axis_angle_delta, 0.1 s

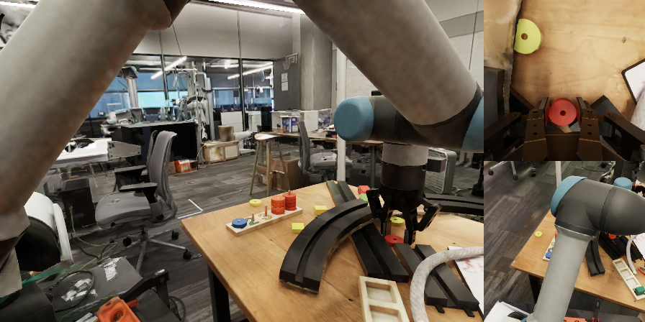R 704 -26 21, 0 0 -100, -4 -100 0, 33. Camera 162 -228 302, 58 79 -22, 80 -60 -5

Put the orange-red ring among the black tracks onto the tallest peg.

position: 0.0 0.0 0.4; rotation: 0.21 0.96 -0.19 0.1; gripper: 1.7
